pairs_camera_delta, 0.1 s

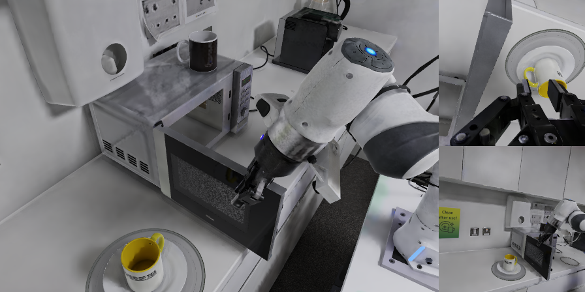R 40 95 635, -43 62 65, -26 61 -75, 28. Camera 745, 2 -76 -65

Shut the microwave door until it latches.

position x=+17 y=-9 z=+42 rotation rx=+0.9 ry=+0.3 rz=+0.3 grip=+1
